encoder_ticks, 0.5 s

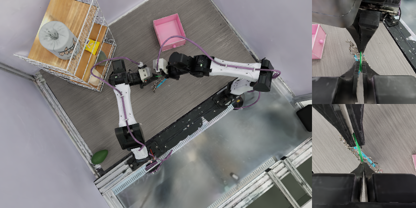R joints 41 84 70 -32 -10 -10, 277 -34 173, 39 57 -72, 82 -58 -1, 3. L joints -22 111 95 -65 76 79, 295 13 201, -34 -91 -24, -94 35 3, 3. Camera 90 154 1181, 9 -6 -99, -58 -81 0
2514,3004,2841,1678,1937,1936,3,1794,3313,3123,1312,2913,2948,3

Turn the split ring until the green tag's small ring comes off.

2514,3004,2841,1678,1937,1936,0,1794,3313,3123,1312,2913,2948,0
